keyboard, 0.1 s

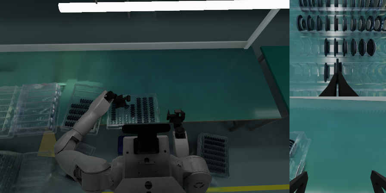R 254 1232 479, -3 37 93, 100 -3 4, 89. L -137 1267 543, 52 85 3, 6 0 -100, 3. Camera 1361, 1 90 44, 100 -2 0

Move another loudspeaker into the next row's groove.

L> a2 f5 s4 x3
